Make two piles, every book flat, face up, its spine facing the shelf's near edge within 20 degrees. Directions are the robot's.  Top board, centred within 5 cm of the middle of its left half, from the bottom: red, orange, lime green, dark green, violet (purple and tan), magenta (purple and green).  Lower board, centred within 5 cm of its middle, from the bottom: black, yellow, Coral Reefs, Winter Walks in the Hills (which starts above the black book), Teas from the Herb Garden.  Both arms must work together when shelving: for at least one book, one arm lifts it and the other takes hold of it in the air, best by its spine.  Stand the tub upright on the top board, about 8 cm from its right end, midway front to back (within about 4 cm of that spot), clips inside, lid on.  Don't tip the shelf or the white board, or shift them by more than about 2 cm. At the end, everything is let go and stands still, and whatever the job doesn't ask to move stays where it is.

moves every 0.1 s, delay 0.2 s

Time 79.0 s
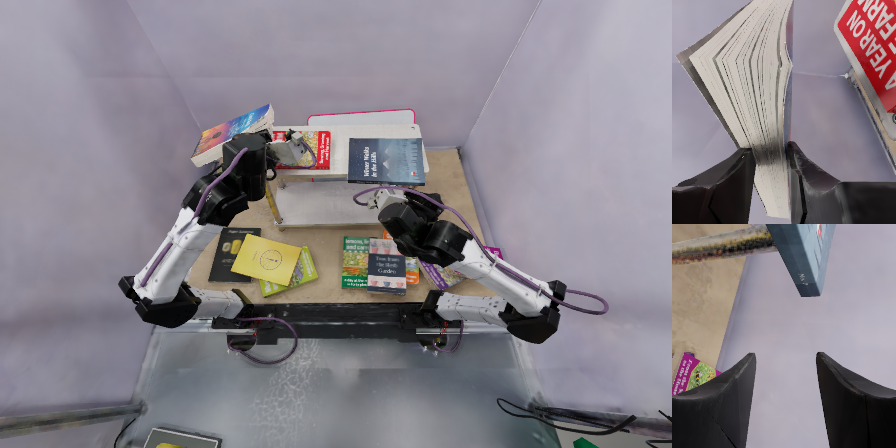C560 R565651356527528592535408518045 L448616376488521597529594484025

R516504505500501510500 L539504497498510511490
R513503505500499511500 L540506497498509511490
R511503506500499511500 L540507496498509512490
R516503507500500514500 L548506493499510513490
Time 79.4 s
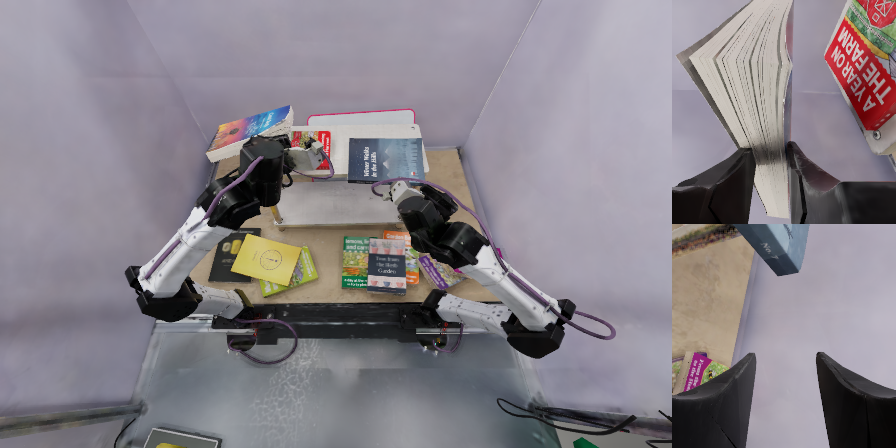C560 R572651356529531591548413515045 L460615375495519598521596483025

R511503506500500510500 L541507495499510511490
R510502505502498511500 L541508495499510512490
R509503506502498512500 L541509494499509512490
R515503507503499514500 L548509491499511514490
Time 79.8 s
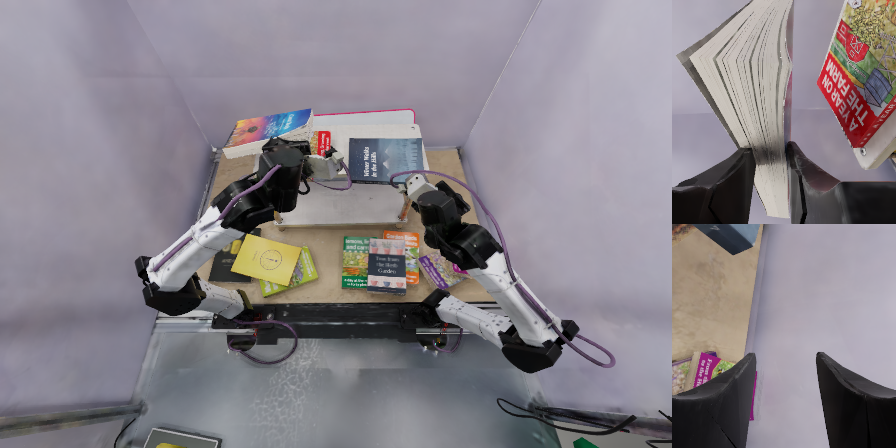C560 R579651357529534590559420511045 L472615372503517598514598483025

R510502507502499511500 L542510493499510512490
R508502508503498513500 L530525500498507511490
R509501508504497514500 L516538505498504509490
R511501508504498514500 L510543506498503509490
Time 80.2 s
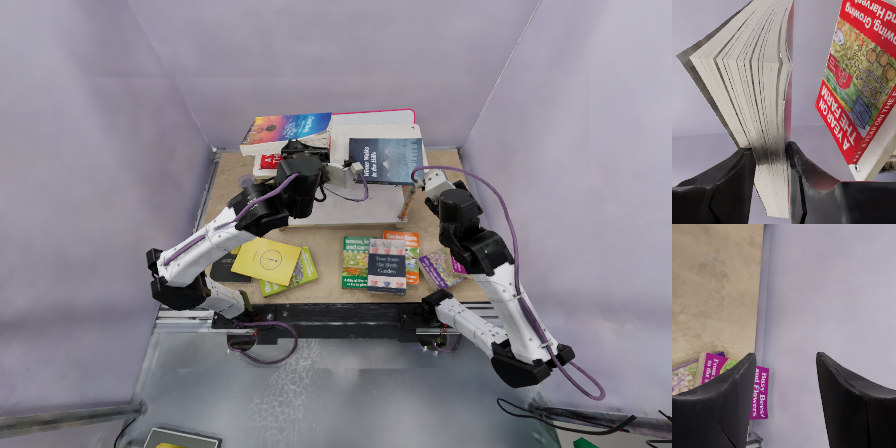C560 R586652357529536589569427507045 L483615370510516598507598484025

R513500507506499515500 L508546506497504509490
R507500509506497515500 L505537507498503506490
R506499509507497515500 L502530506499503504490
R503499510506496513500 L501524504499503503490
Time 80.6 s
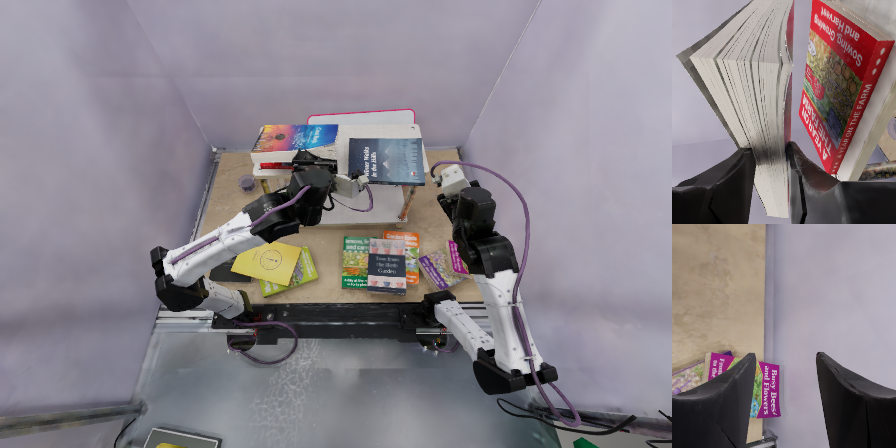C560 R593653356531537588576435501045 L485625372510517598503598483025

R500498510507495512500 L503522503498504504490
R499497509507495510500 L504521503498505505490
R501496508507496509500 L504523503497505506490
R501496508507497508500 L503525503497505506490
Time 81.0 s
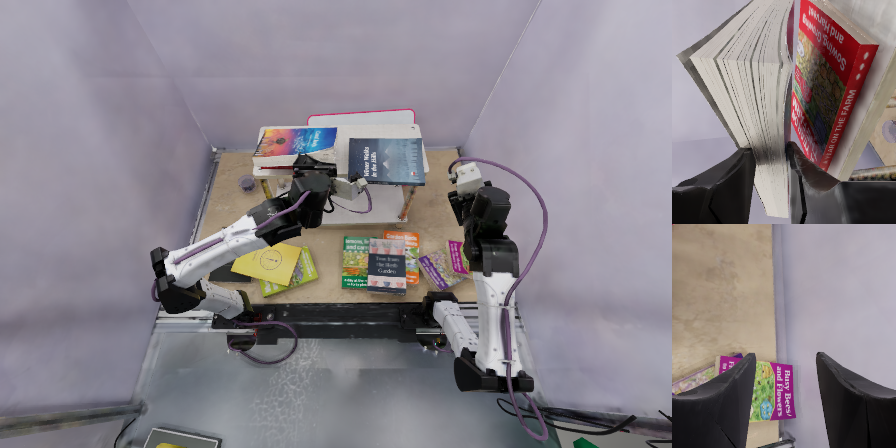C560 R597654356529539587583445497045 L485629373509515598505599484025

R501496508506497508500 L504524503497505506490
R502496508506497508500 L504524503497505506490
R502495508506497507500 L504522502497505506490
R500495508506497505500 L504522502496505506490
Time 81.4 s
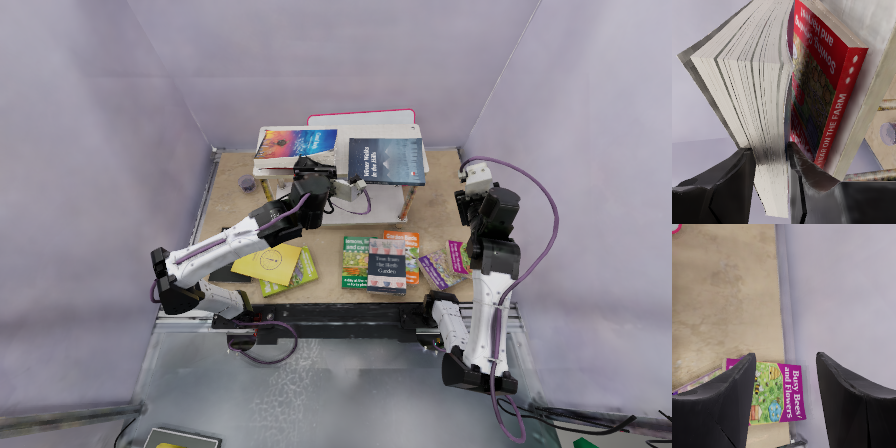C560 R599654356528539588587451494045 L484631374509515599505599485024

R496494509505496503500 L505521501496505506490
R495494510505495501500 L505521501495505507490
R497494509504496500500 L505521501495505507490
R498494508504497500500 L505521501495505507490
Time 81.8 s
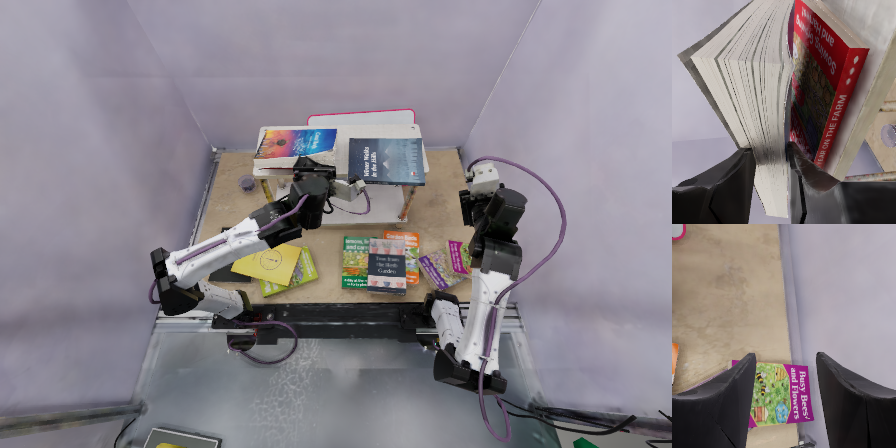C560 R600654356527539588589456492045 L484632374509514599506599486024

R499495508504497500500 L505521500495505507490
R500496507503498500500 L505519500495504506490
R500498505 L504516500496504505490
R500499503 L504513500496502503490
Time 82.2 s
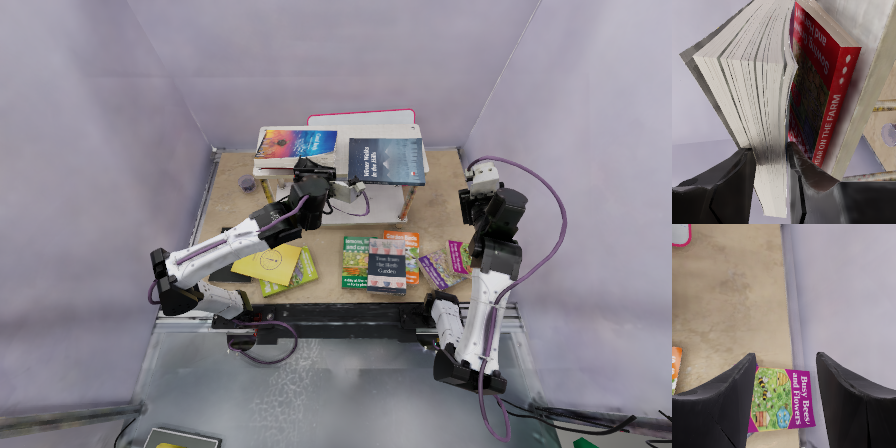C560 R600653357524536590590457493045 L484633374510515598503599485024

L503511500497502503490
L503508501498501501490
L503507501
L503506501
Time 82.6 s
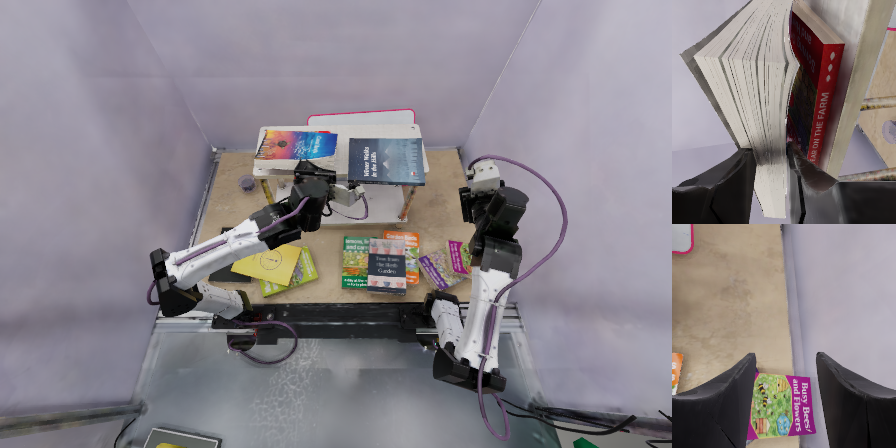C560 R599653358523536590590457494045 L484635374511517598500599483024

L503506501
L502505501
L502505501
L502504501
L502503500
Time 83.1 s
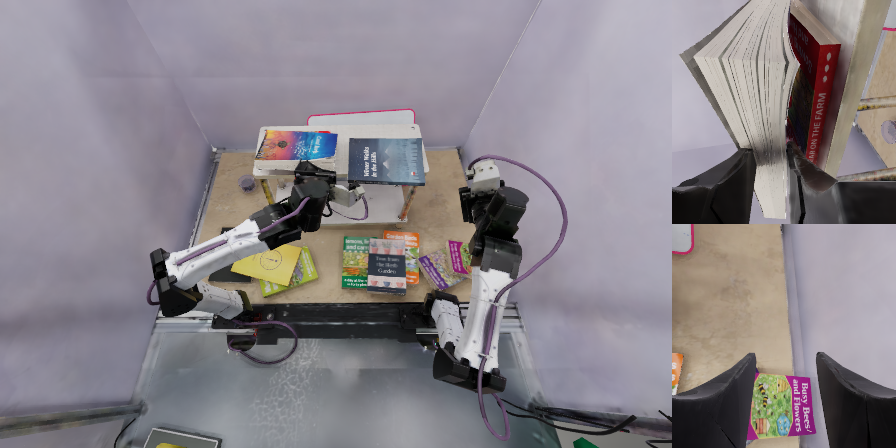C560 R599653358523536591590457494045 L484636374511517598500599483023

L502503500
L502503500
L502503501
L502503501
L502503500
L502503500
L502502501
L502502500
L501502500
L501502500
L501501500
L501501500
hold
L501501499
L501501498
L501501497
L501502498499500501507
L500503498
L499505499499500502516
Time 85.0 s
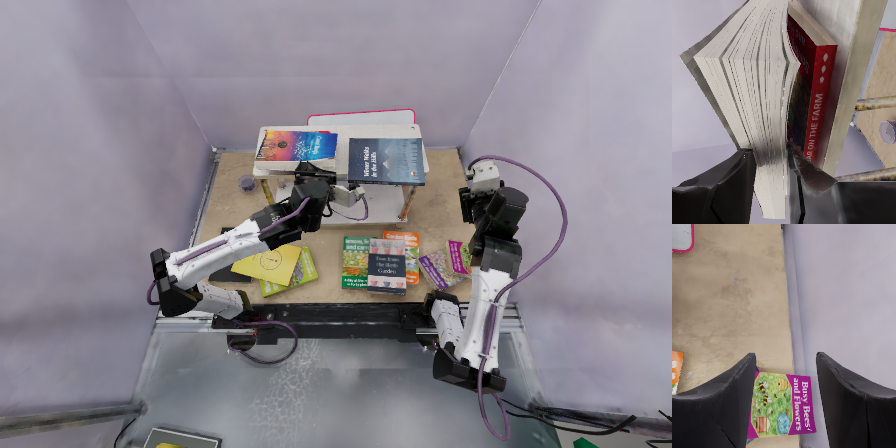C560 R599653358523536590590457494045 L484636374511517598500598483023

L499504499500500503515
L497502499501500504531
L492492499504498503521
L488484484505497502515
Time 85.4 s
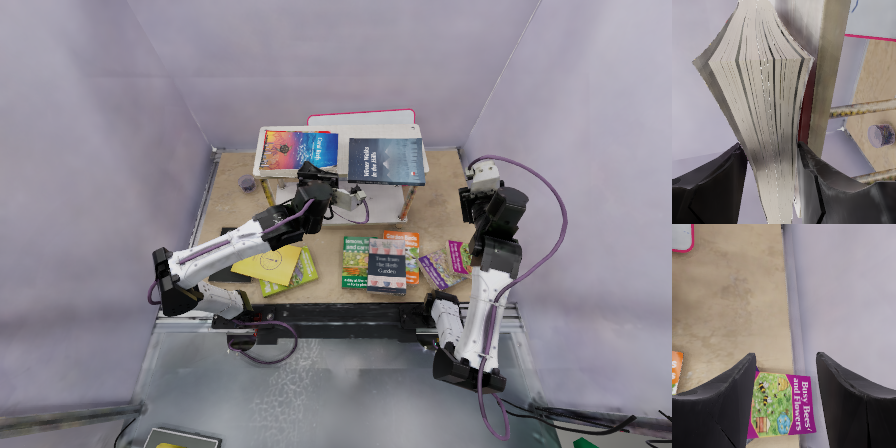C560 R599653358523536590590457494045 L487641374514522597500598478040

L485481469505496502500
L484477465505495502500
L478472458505494501500
L471470459504491501500
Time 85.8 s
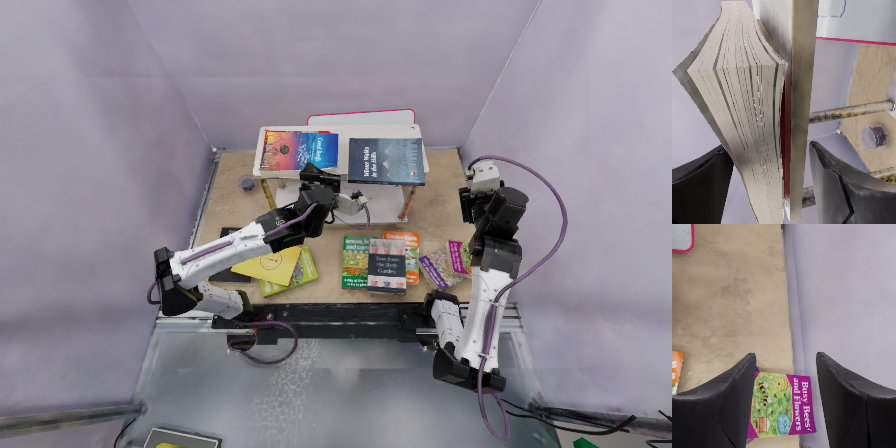C560 R599653358523536590590457494045 L488643371517523596499597477058

L459483469503485497500
L450493480502480492500
L450494491503480491500
L449503494502479491500
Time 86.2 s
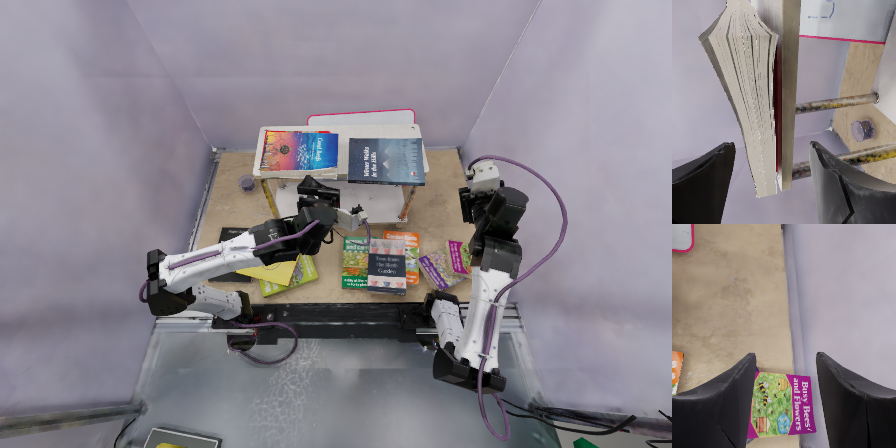C560 R599653358523536590590457494045 L486643360516524596505597475058

L449511497501479491500
L453510498502480493500
L451512497502480492505
L451511496502480490505
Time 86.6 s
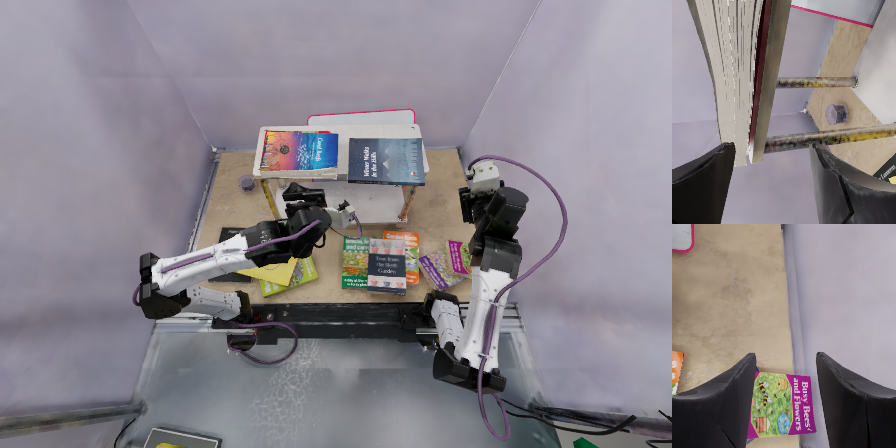C560 R599653358523536590590457494045 L478648360507527596520594472058

L455507496503482492500
L453509495503480491500
L453512494503480490500
L458508495503482493500
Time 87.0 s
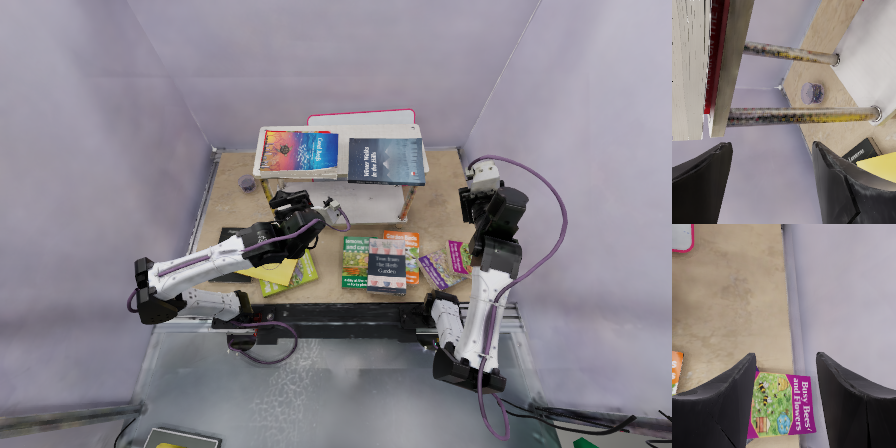C560 R599653358523536590590457494045 L468657359496531595537588472062

L456510494503481492500
L456511493503481491500
L461508494503484494500
L460512493502483493505
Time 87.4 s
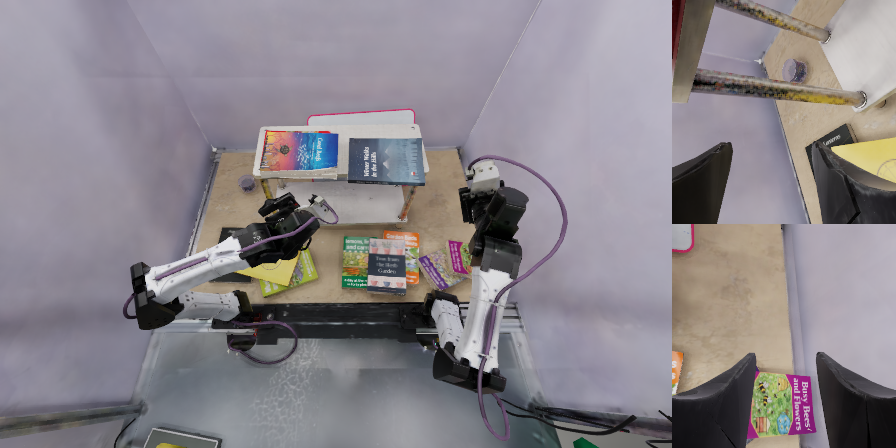C560 R599653358523536590590457494045 L460664359487535593551582476062

L461513492502483491505
L467509493502486495500
L465511492501485494500
L466511492501484492500
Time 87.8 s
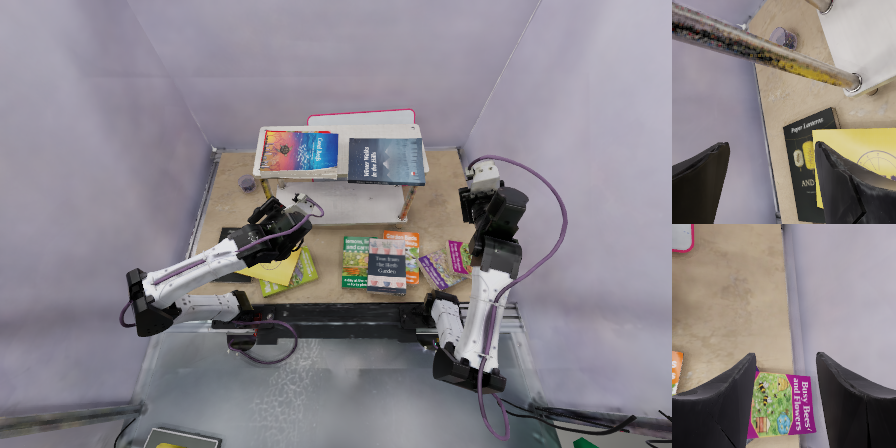C560 R599653358523536590590457494045 L451672357478540589565574483066

L462516492500480490500
L460518491499479490500
L464517491499479490500
L466517491498480490500
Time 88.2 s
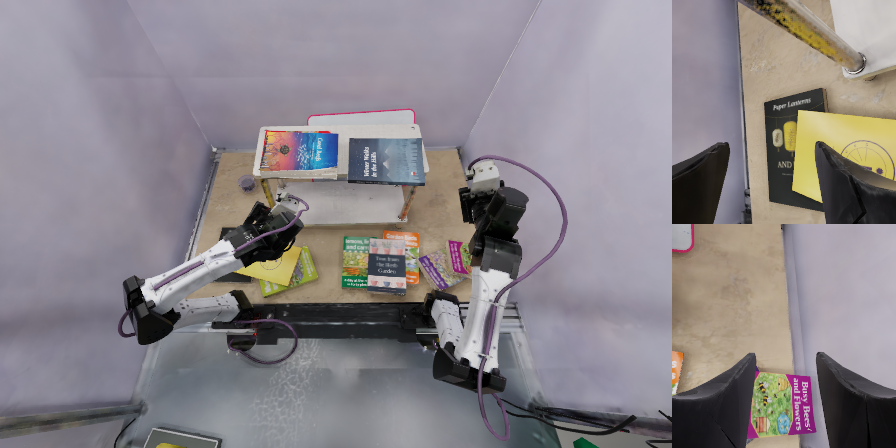C560 R599653358523536590590457494045 L443680355469547583578563493066

L469515491498480490505
L470514492498480490505
L472513493498481490505
L474513493497481491500
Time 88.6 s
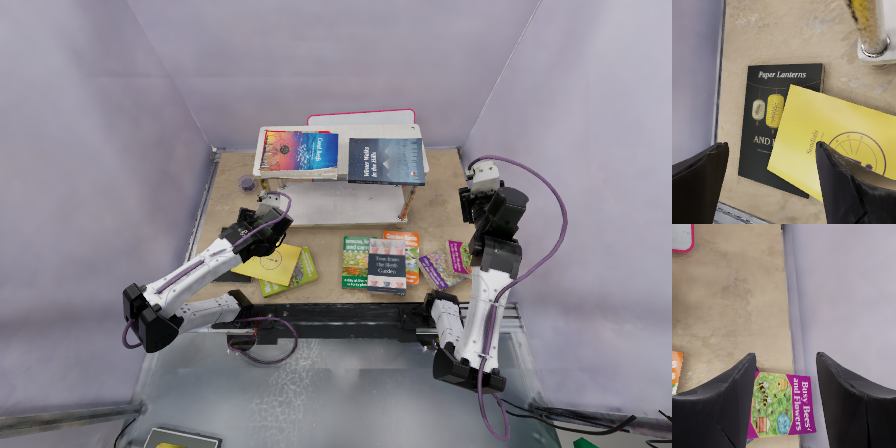C560 R599653358523536590590457494045 L435688353460557572587548510069

L475512494497482491500
L477511495496482492500
L477512496495482492500
L478512497494483492500
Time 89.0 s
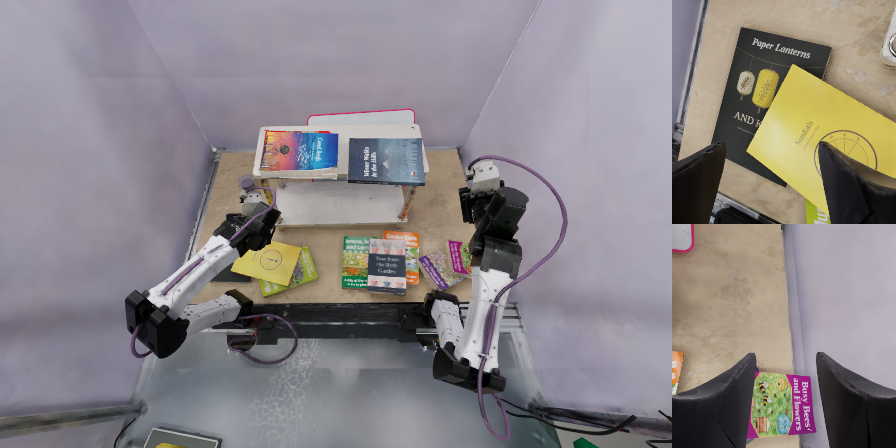C560 R599653358523536590590457494045 L429695352456568559590533529072

L479511497494483492505
L480510498494484492505
L481509499494484491505
L481508500495485491500
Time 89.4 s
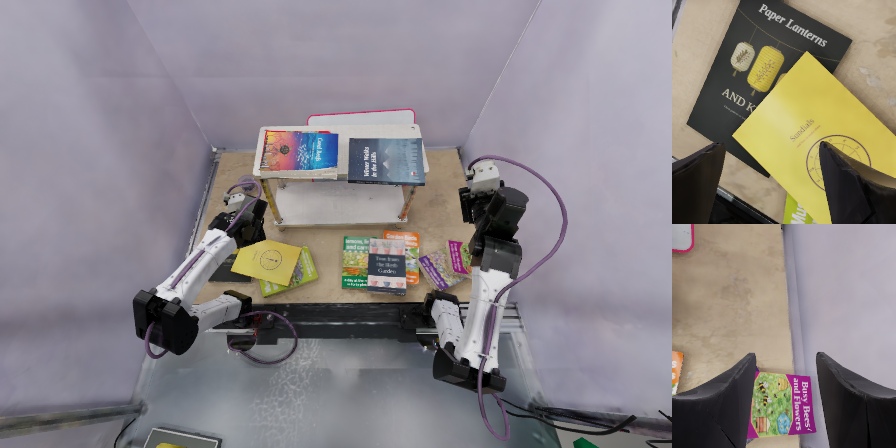C560 R599653358523536590590457494045 L424702351456579542584520550076

L481506501496485491500
L482504503496485491500
L482504505496485491500
L481503506497485491500
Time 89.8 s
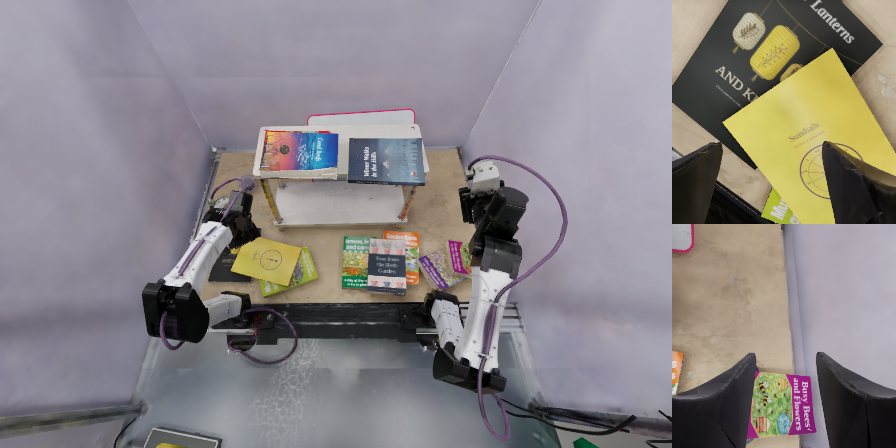C560 R599653358523536590590457494045 L420708350461588528575512565077

L481501508498486490500
L481501508499486490500
L481501509499487490500
L481502509499487491500
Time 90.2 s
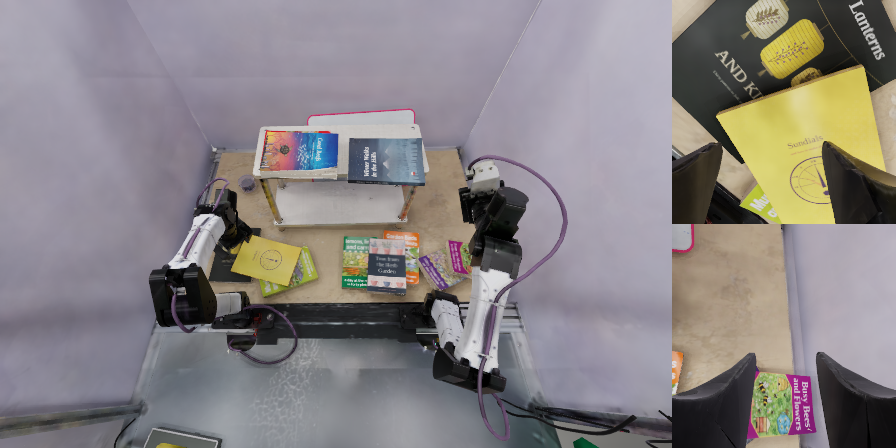C560 R599653358523536590590457494045 L415714349473595512557506582077

L481501509499489492500
L481499509500491494500
L483498508500494496500
L486494508
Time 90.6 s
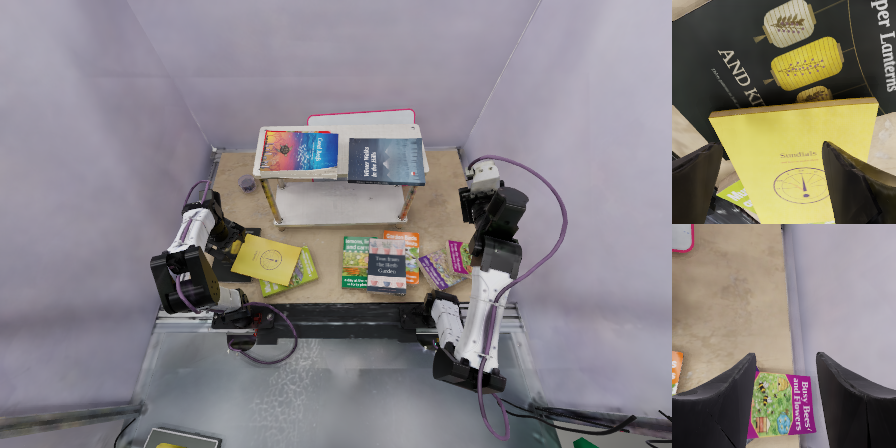C560 R599653358523536590590457494045 L413718349485599504541502591077

L486494507501500501500
L485494507501500501500
L482495506500499500500
L481496505499498500500
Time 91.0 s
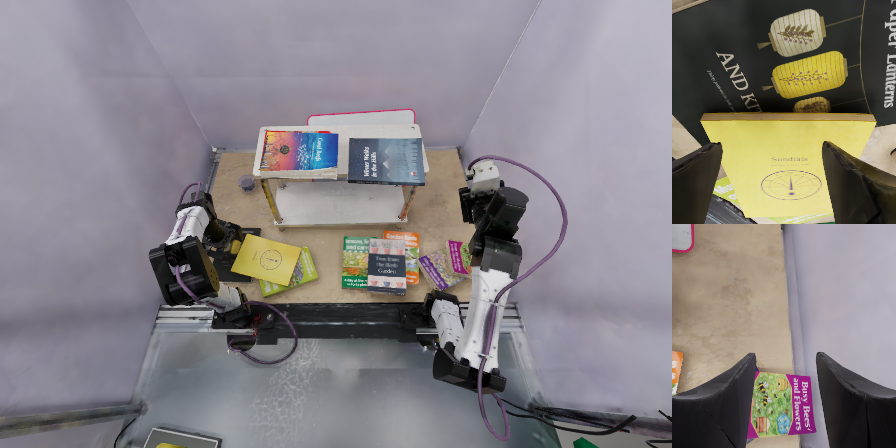C560 R599653358523536590590457494045 L412720350494600502530500595077

L483496505500500501500
L486493504500503503500
L487492503501505505500
L488491503501507506500
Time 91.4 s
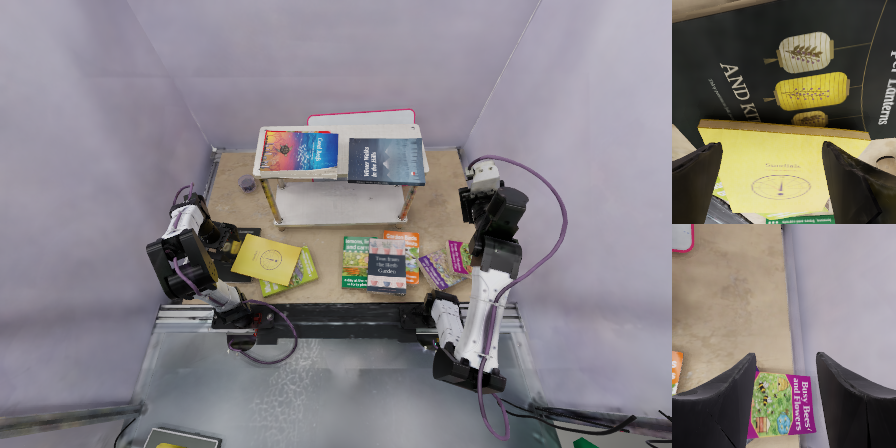C560 R599653358523536590590457494045 L409722350500600500522501598077

L487491502501507507500
L487491502500507507500
L487491502500507508500
L488492501500507507500
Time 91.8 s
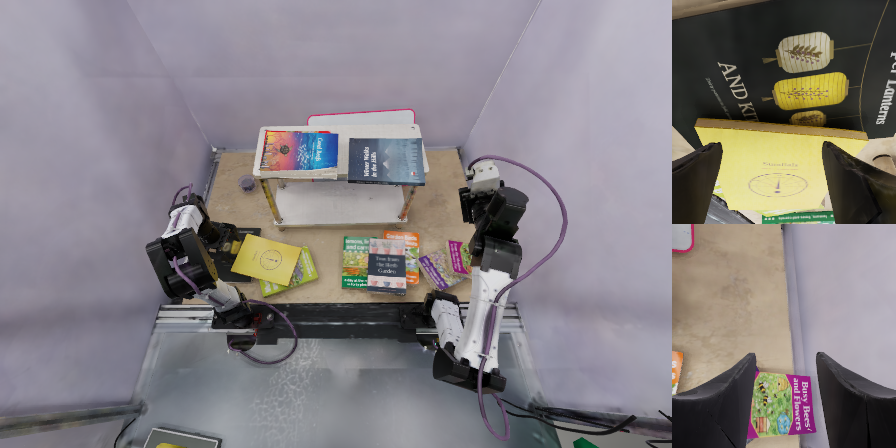C560 R599653358523536590590457494045 L410722350501600500521500598077

L491495498499507506500
L495497496498506504500
L497498497499504502500
L499498498
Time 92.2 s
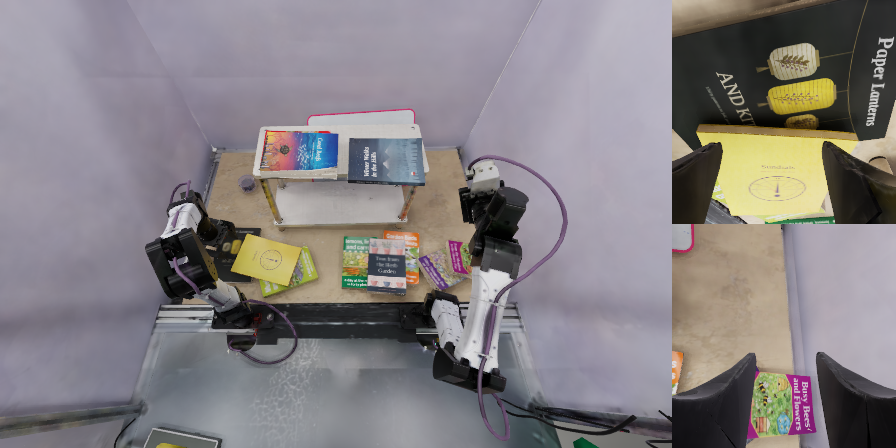C560 R599653358523536590590457494045 L407720352496600501525500597077

L501499498
L502499499
L502499499
hold
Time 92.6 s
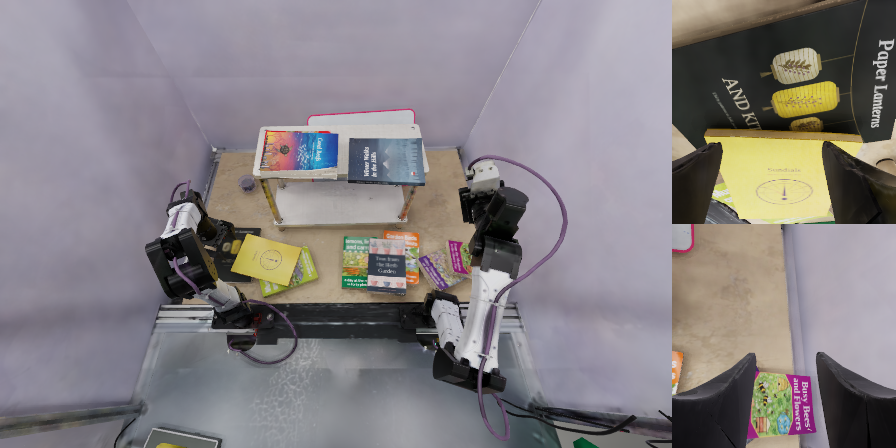C560 R599653358523536590590457494045 L406720352495600501528500596077

hold
hold
hold
hold
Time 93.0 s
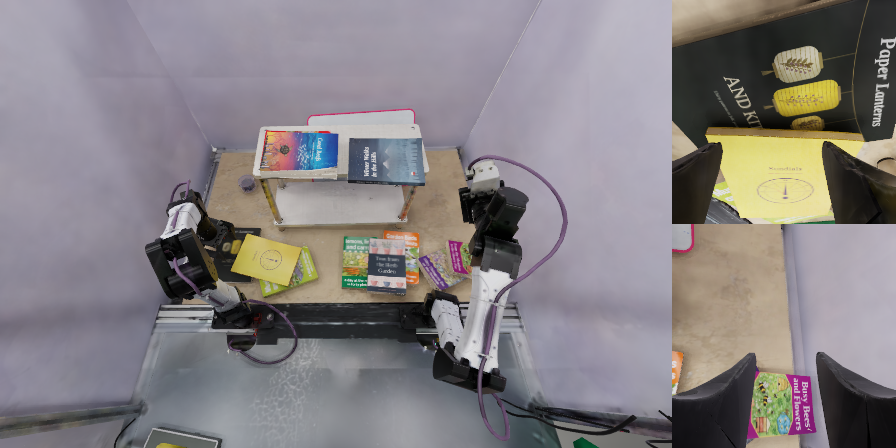C560 R599653358523536590590457494045 L406720351495600501528500596077

hold
L501511500
L501521501
L502530501
L502538500
L501532501
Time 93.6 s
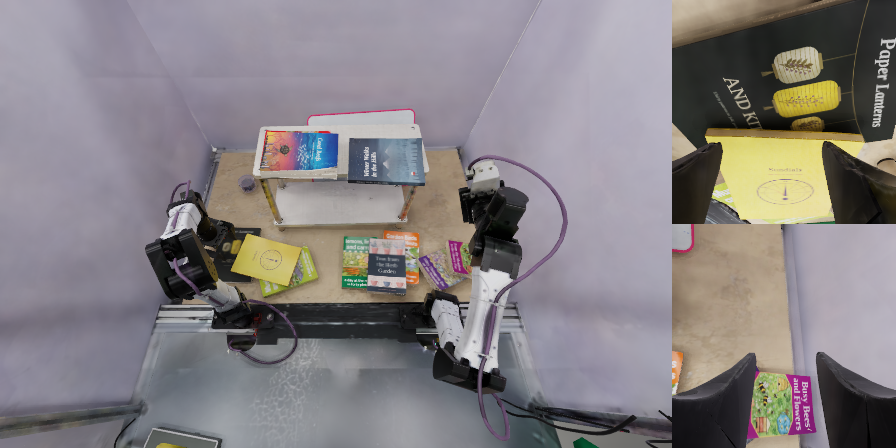C560 R599653358523536590590457494045 L406722351495600501528500596077

L500522502
L500513503
L500510502
L512510497
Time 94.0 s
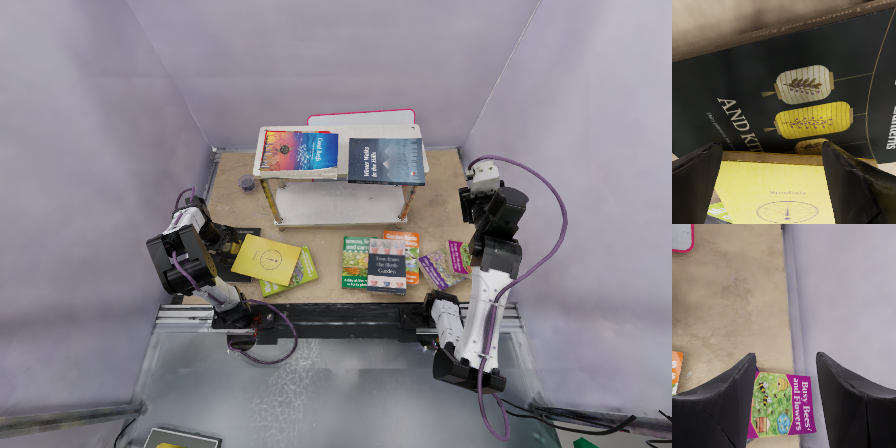C560 R599653358523536590590457494045 L406727351495600501528501596077

L523510492
L532509488499498499500
L536504489500497500500
L535500490501495500500
